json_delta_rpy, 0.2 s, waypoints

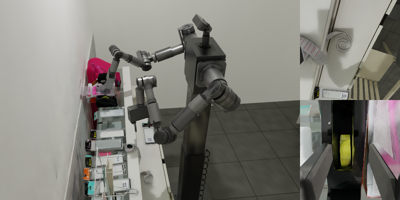R 630 -162 314, 35 0 -94, 0 -100 0, 31. L 405 252 312, -3 8 -100, -94 -33 0, 80. Camera 495 1559 1407, -9 -82 -56, -99 10 0

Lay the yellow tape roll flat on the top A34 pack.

{"right": {"position": {"x": -12.6, "y": 7.6, "z": -13.2}, "rotation": {"roll": 0.3, "pitch": 0.2, "yaw": 0.5}, "grip": 0.39}, "left": {"position": {"x": 0.1, "y": 0.1, "z": 0.2}, "rotation": {"roll": -0.4, "pitch": 0.0, "yaw": -0.7}}}
